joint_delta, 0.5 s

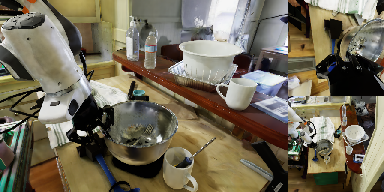R joints -29 -20 -3 -165 33 157 16, 353 -195 120, 34 7 -94, 91 22 34, 34. Camera 285 -588 467, 40 79 -46, 90 -43 4

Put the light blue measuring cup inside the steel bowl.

R457385559525409364577499
